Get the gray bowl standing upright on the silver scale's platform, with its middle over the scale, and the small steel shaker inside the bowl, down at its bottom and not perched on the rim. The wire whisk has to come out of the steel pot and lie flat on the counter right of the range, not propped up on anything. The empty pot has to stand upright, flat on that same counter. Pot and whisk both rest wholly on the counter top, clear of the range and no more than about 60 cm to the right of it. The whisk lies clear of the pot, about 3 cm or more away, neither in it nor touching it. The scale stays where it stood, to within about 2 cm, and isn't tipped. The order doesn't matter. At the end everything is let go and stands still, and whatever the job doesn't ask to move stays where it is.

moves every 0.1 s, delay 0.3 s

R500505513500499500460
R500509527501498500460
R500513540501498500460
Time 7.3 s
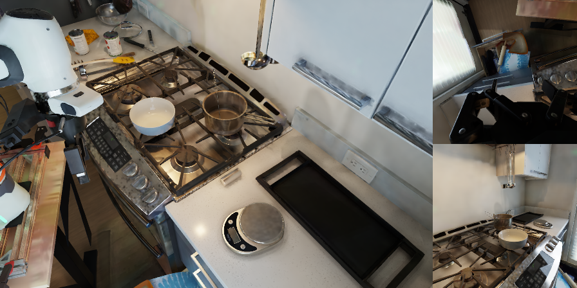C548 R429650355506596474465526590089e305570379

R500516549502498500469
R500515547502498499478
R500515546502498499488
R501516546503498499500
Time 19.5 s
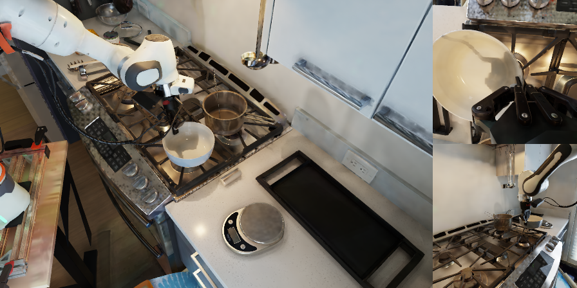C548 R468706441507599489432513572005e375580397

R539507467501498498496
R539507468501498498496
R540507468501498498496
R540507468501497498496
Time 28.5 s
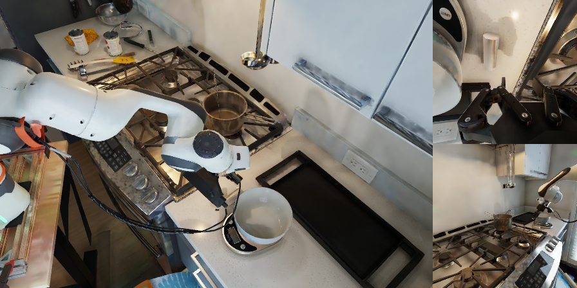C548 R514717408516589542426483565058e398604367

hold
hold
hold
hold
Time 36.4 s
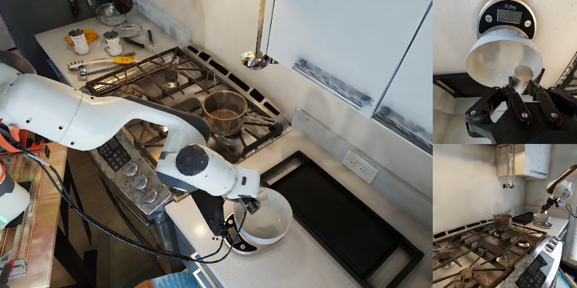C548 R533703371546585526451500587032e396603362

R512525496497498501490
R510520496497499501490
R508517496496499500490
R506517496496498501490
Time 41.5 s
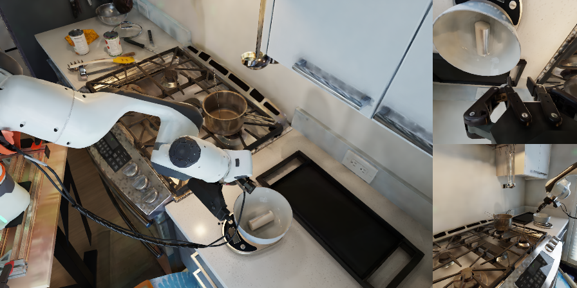C548 R528697388547580537435504575036e392599359

R486483539500490493500
R487484539500491492500
R487486539500491492500
R487489539500491492500
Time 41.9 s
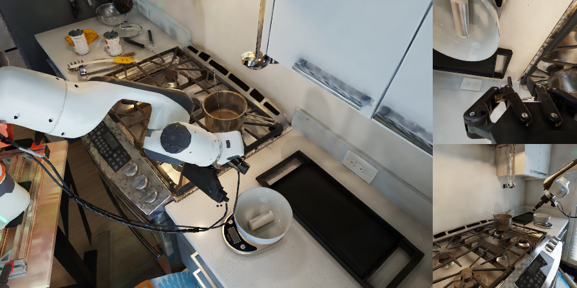C548 R523692401548577543427507568036e389595359

R487490539500491493500
R488492539500491493500
R490493540501491493500
R492494540501491492500
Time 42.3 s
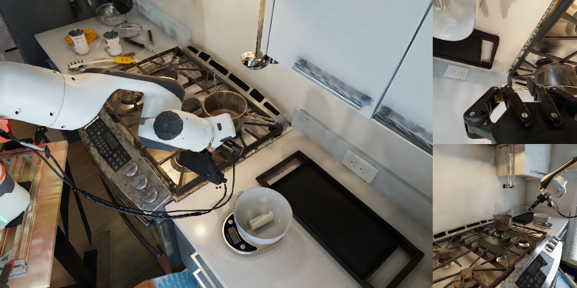C548 R518689416548573548421512560036e388593359

R493495540502491492500
R495497541502491492500
R496498541502492492500
R497498541503492492500
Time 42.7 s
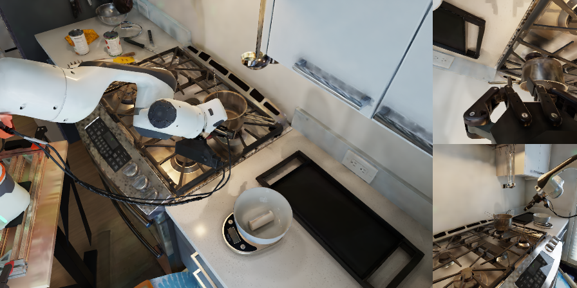C548 R512688430546571553416517551036e387593360

R498498543502491492500
R498498544502491492500
R499498545502491492500
R499498546502491492500
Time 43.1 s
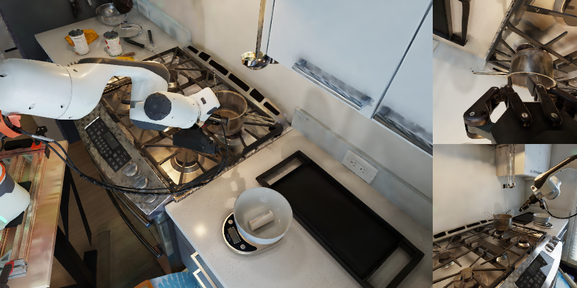C548 R507687443545568558412521543036e389594360

R500498546503491492500
R500498546503491491500
R500498546503491491500
R500499545503491492500
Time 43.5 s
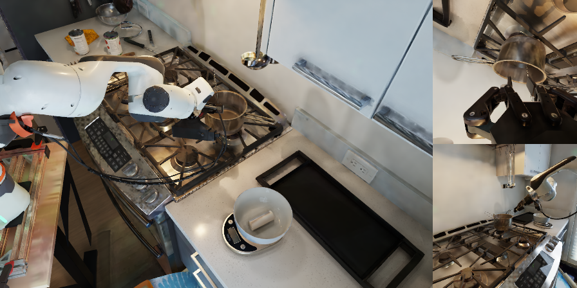C548 R502687459542565564409527533036e392597362

R501499544503492492500
R504499540502493493500
R507498535502494493500
R510498529502495494500
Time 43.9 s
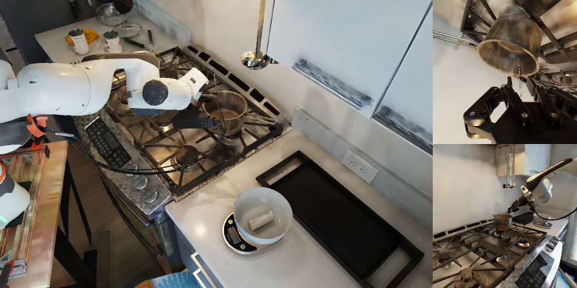C548 R497686471539562568408531524036e395600363

R513498522503497495500
R515498517503498495500
R515499514503498496500
R515499513502498496500
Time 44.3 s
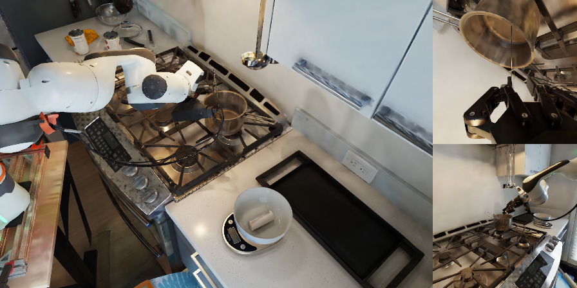C548 R493686481537560571408535517036e397602366

R516498512502499496500
R516498512502499496500
R515498512502499497500
R515499511502499497500
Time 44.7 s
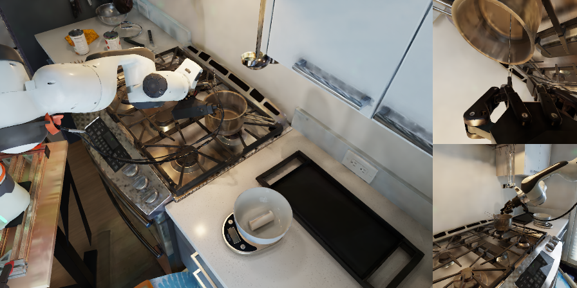C548 R492686485536559573408537515036e398604367

R516499508502500497500
R517500505502501498500
R518500503502501498500
R518500502502501498500
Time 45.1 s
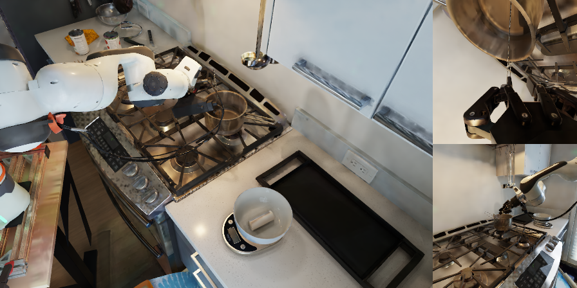C548 R491686488535558574409539513036e399604368

R518500502502501498500
R518500502502501498500
R516500502
R512501501
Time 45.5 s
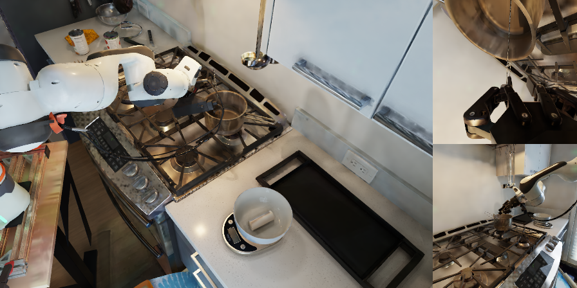C548 R491686489535558574409539513036e399605369

R507502501
R503502500
hold
hold
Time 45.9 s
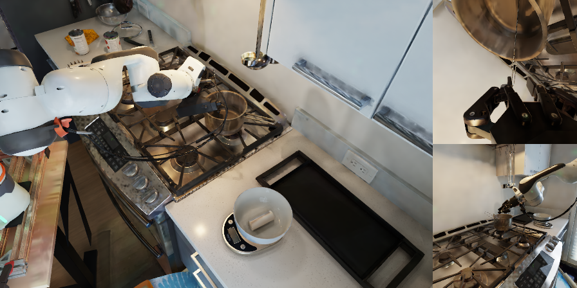C548 R495686489536556575409540514036e401608369

R498499498
R498499498
R498499498
R498499498
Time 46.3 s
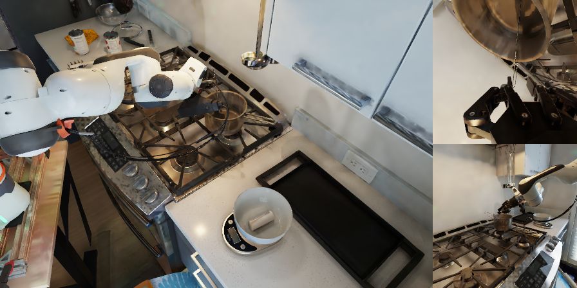C548 R496686490536556575409540514036e402609371

R498499498
R498499498
R498499498
R504507509
R509515521
R515523532499501500500
R520526541
R520523539502503501500
R518519531503503501500
R516517522504503502500
R514515514503502502500
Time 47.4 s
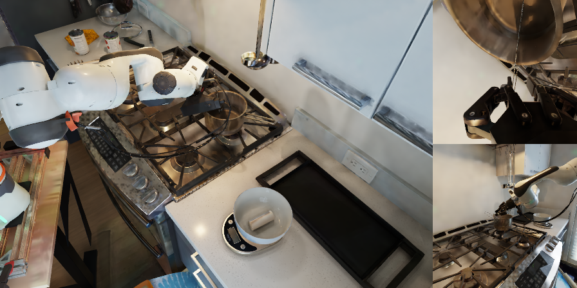C548 R498691498537558573410542512036e404611378

R513514510503502503500
R510513509503502503500
R507513509503501503500
R505512508502501503500
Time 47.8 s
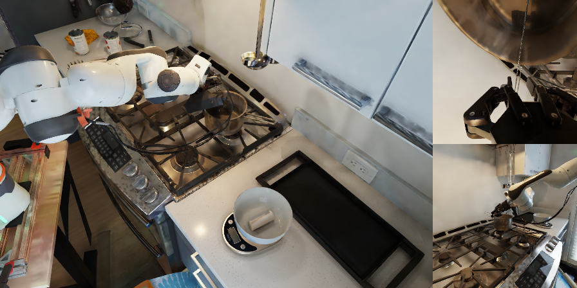C548 R501694503538557573410543513036e406615384

R504511507502501503500
R503510506502501503464
R503510505502501503464
R502510505502501503467
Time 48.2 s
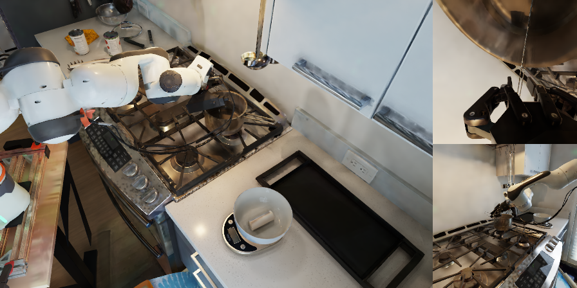C548 R502695504539556573411543514036e406616385

R502510504502501503477
R501507503502500502486
R501504502
R499503501
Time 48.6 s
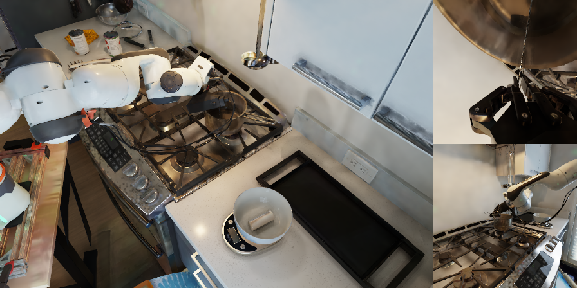C548 R503696504538556573410541515010e407617386

R497503501
R497503500
R496503500
R496503500
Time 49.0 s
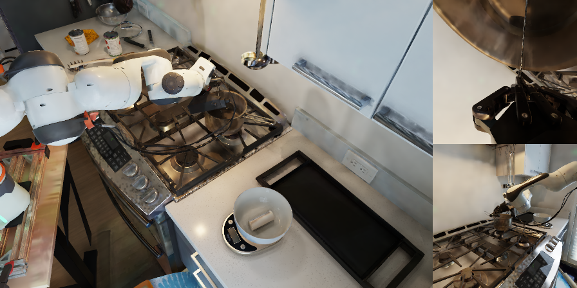C548 R504696505539556574410541516003e407619386

R496503500
R496503500
R496488501
R497473502
R498449503
R500425503
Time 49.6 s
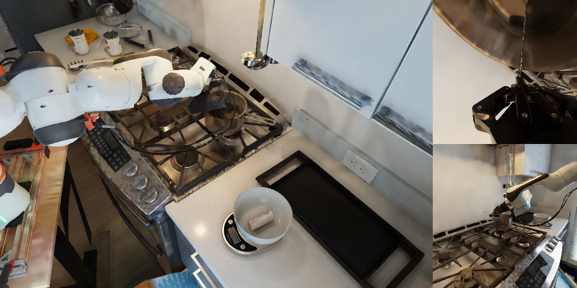C548 R504696505538555574410540516003e407619386

R502430501
R503425498498502498498
R502428497498502498498
R502441496498502498498
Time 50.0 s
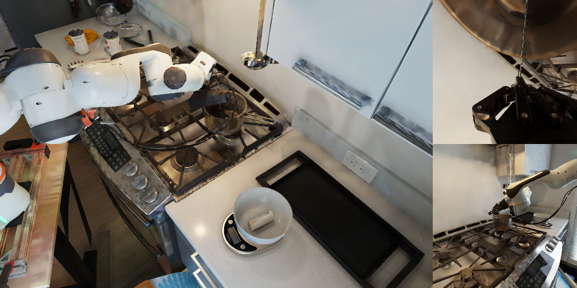C548 R503689507535555576409538515003e406616385

R502453495498503498498
R502467495499503499498
R502476495499503499498
R502481495499503499498
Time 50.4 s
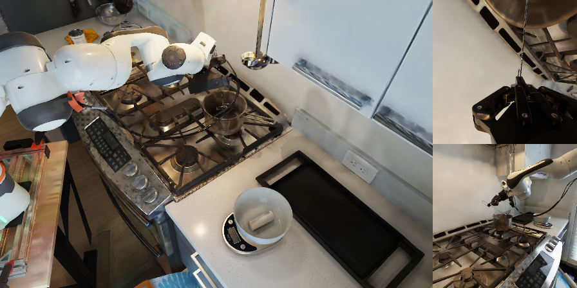C548 R503674508535556575409539514003e402607386

R503482494499503498498
R503482494499503498498
R503482494499503498498
R503483495499502498498
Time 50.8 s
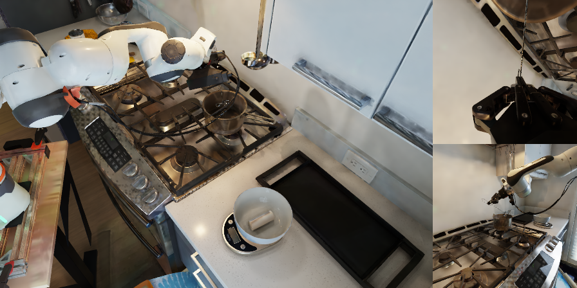C548 R503671508535556575409538514003e401605386

R501486496499502498498
R499491498
R498498500
R498503501
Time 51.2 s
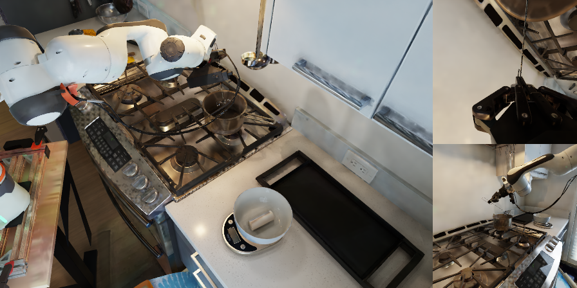C548 R504668507537556575409539516003e400604387

R499504501
R500503501
hold
R502499501
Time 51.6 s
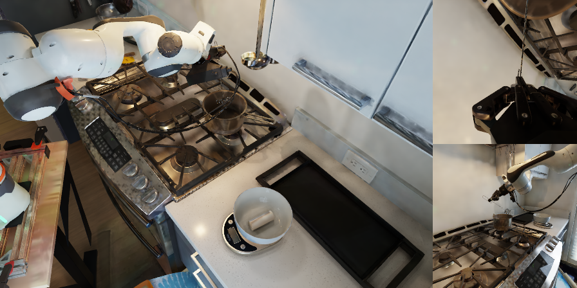C548 R503666507538556574410540515003e398601387

R502499501
R502499501
R501499501
R501500502
hold
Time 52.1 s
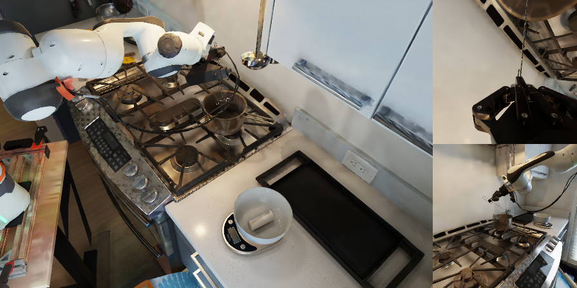C548 R503666507538557573410540516003e398601387

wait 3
R497494488499502502498
R494488475497504504498
R491483461495506506498
R486480450493507508498
R481480445491507510498
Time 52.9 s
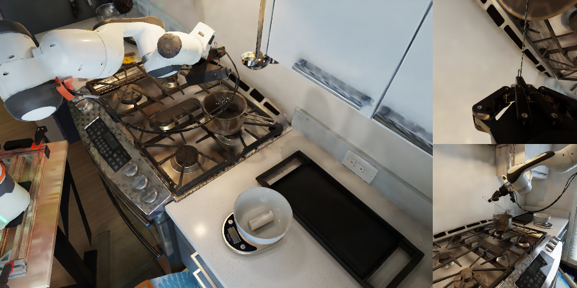C548 R504666506538556573410539517003e397600386

R480488442490507511498
R481495441489507512498
R482502442489508512498
R487513443489509512498
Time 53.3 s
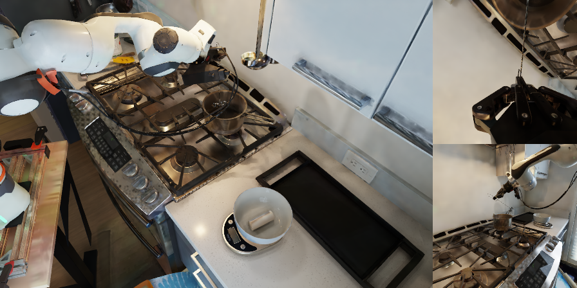C548 R504660494540561568409534523003e391593383

R492520445489509511498
R494524448490509511498
R497528452490508510498
R500531455491507510498
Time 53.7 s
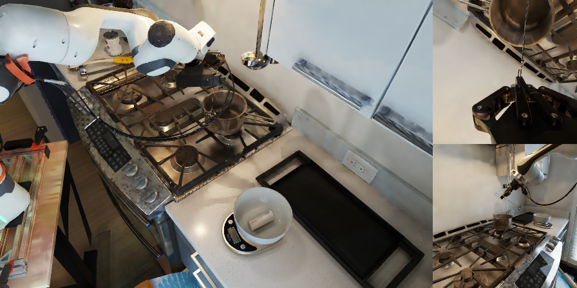C548 R503662479539570560408526528003e385586382

R502532459491507509498
R503533461491506509498
R504534463491506509498
R505534465491506509498
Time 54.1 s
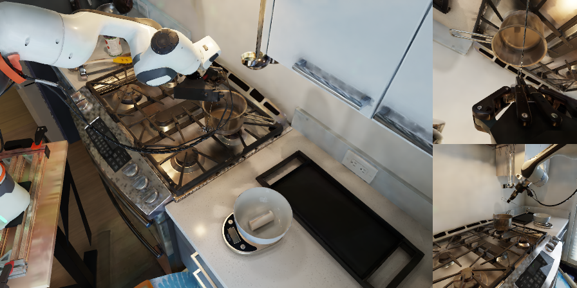C548 R504670467537577553408521534003e383585382

R508535466492506509498
R510535467492506509498
R512535467493506510498
R514536467493506510498
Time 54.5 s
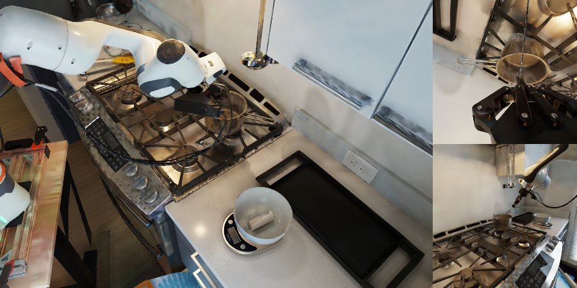C548 R506680456535583544410516540003e385586382

R515536467493506510498
R515537468493506509498
R515537468493506509498
R515538468493506509498
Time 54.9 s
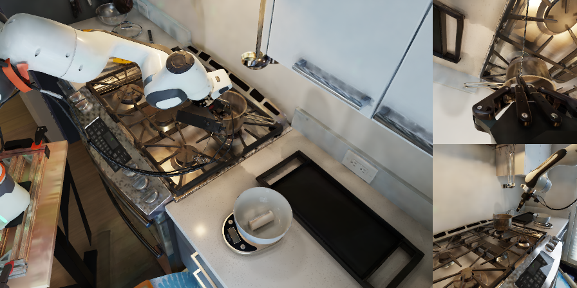C548 R508690446530588536412512546003e388589383

R515537468493506509498
R516537467493506509498
R516538466493506510498
R516538466493506510498
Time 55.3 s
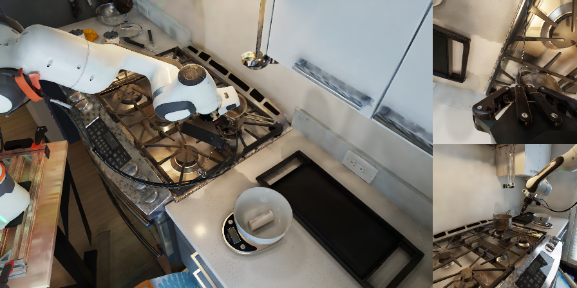C548 R512702435525593528415507552003e393595383

R516538466493506510498
R516538466493506509498
R516538466492506509498
R515539469493506508498
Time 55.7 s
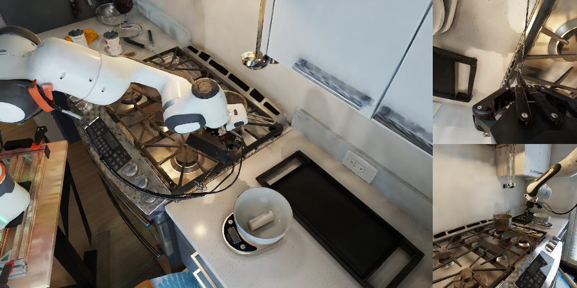C548 R515711426520595523418504557003e398600383

R513537473493505508498
R512534478494504507498
R510529482495503506498
R509523485496502505498
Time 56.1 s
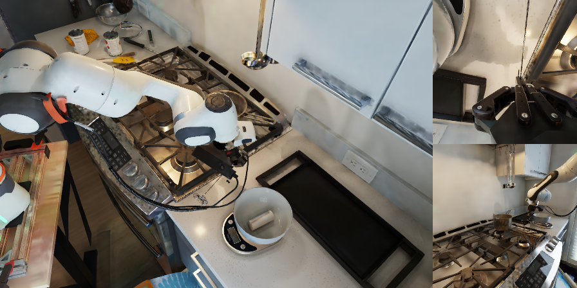C548 R518723416514598516422501563003e403609383

R506520489496501503498
R504517492496501503498
R502515494497500502498
R501514495497500502498
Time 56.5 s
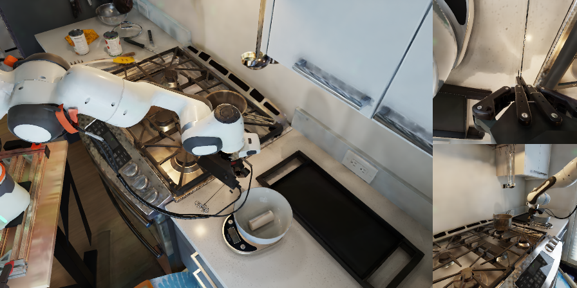C548 R521730413511598514424499565003e406616384

R501513494497500502498
R501513493497500502498
R502513493497500502498
R502511494497500501498
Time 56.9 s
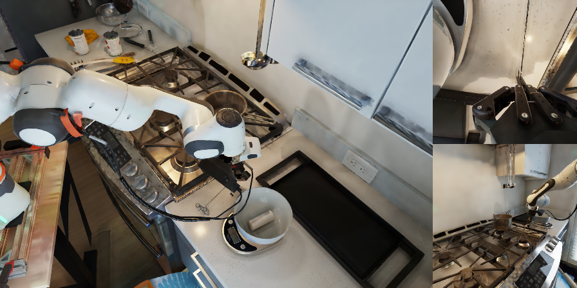C548 R521733413510599513424499566003e407619384

R502508494497500501498
R502505494497499501498
R502504494
R502503494
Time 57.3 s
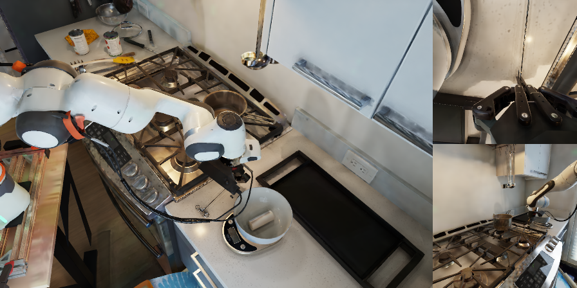C548 R521735412510599513425499566003e408620384

R501504494
R500504495
R499503497
R498503498
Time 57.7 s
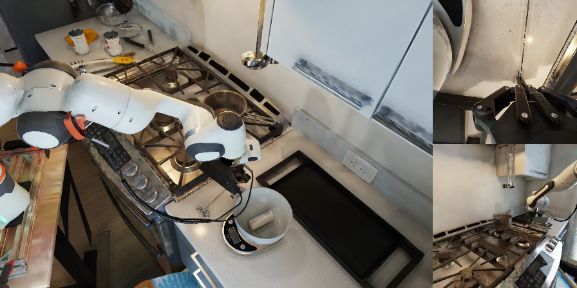C548 R521736412510599512424500565003e408621384

R498503499
R498503499
R498503499
R498503499
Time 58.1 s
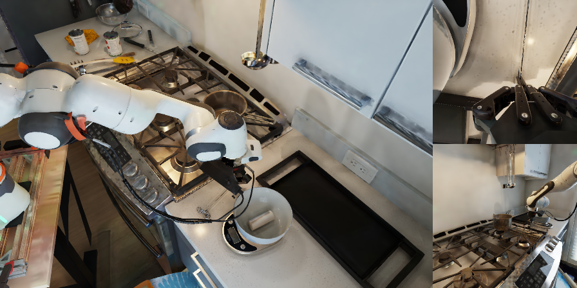C548 R522736411510599511424500565003e408622385

R498503499
R498503499
R498503499
R498503499
R498502499
R498502499500500500524
R498502499500500500524
R499502500500500500522
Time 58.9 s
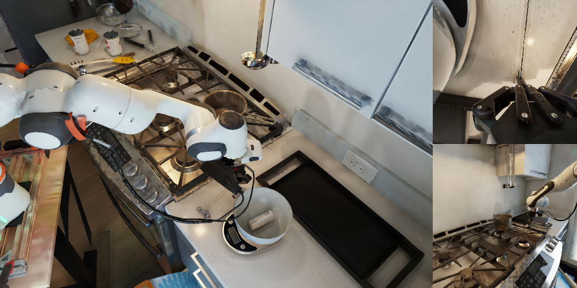C548 R522736411509599510424500565003e409622385

R500498501500500500512
R500498501
R500498501
R500498501
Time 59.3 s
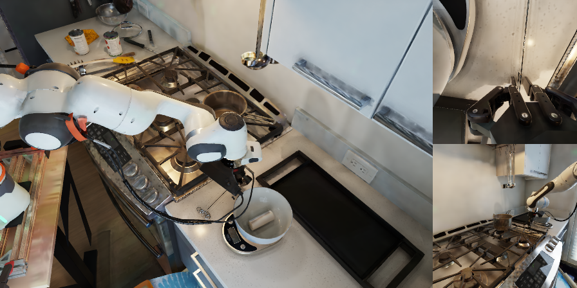C548 R521737411508599510424500565025e409622385

R500498501
R500498501
R500498501
R500498501
R500498501
R499483500
R497468498
R488450507500502498519
R478434515500503497519
R464431528500504497516
R454434539500505496507
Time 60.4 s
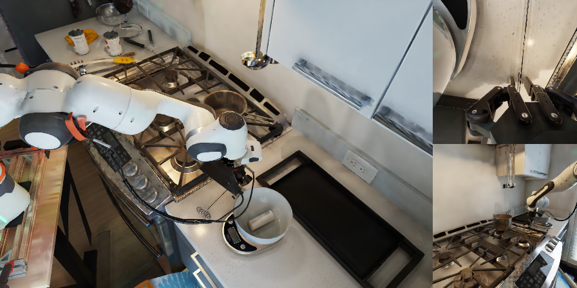C548 R522734411509599510425501566029e407619385

R447441545500505495500
R444447546500506494500
R445451545500506493500
R448452544500507493500
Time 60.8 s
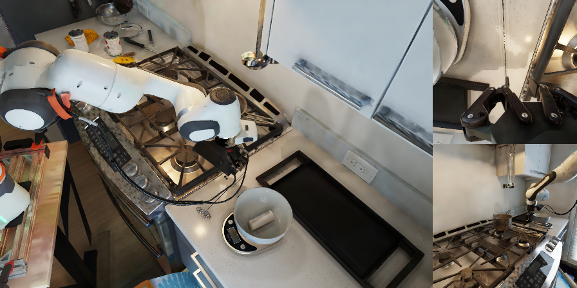C548 R516719418512599509427503569046e401607387

R456457540499506493500
R464462536499506493500
R471467533499505493500
R478472533499505493500
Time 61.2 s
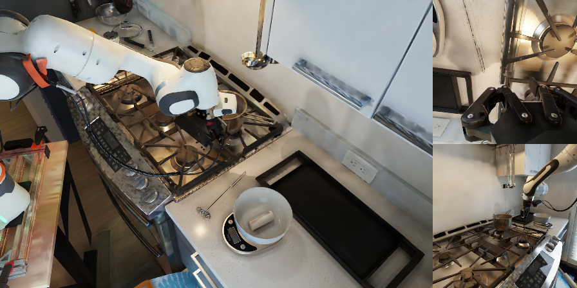C548 R503706435517598508432506573046e391593393

R483474535499505493500
R486476538500505493500
R490478541500505493500
R493479543500504493500
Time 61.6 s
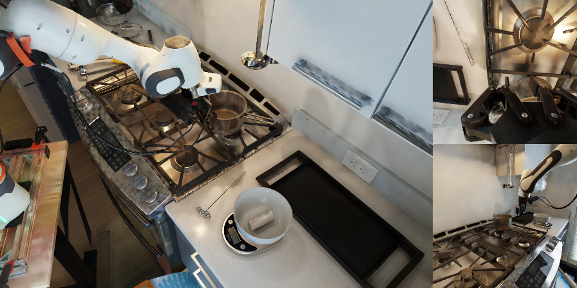C548 R495698447522597506436510576046e383586397

R496481543500504493500
R502482545500504494500
R507484547500505494500
R511487548500505494500
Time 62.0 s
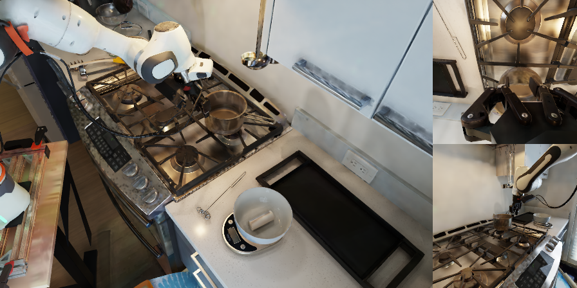C548 R491694460527596504441514579046e379585402

R514492549500504495500
R516496548500504496500
R518498543499504496500
R518498536499503497500
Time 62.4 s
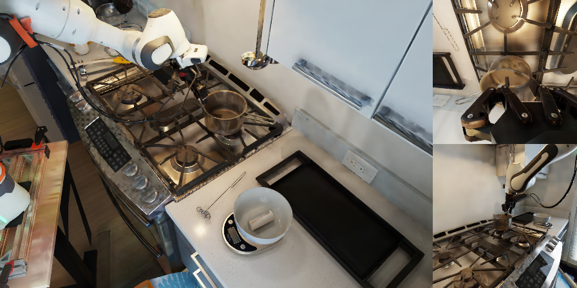C548 R490690475534594503446517582046e378587408

R517498531499503497500
R516498526499502497500
R514497522499502497500
R512497518
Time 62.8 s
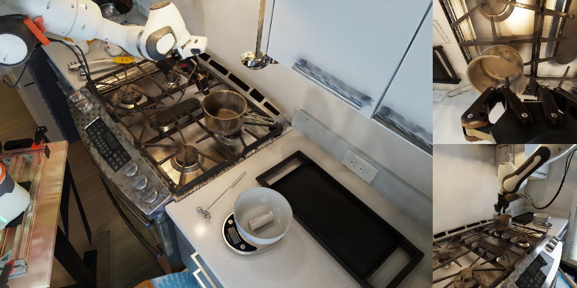C548 R491690485536593501449519584046e380591414

R511496516
R510496514
R510496513
R509496513500501498500
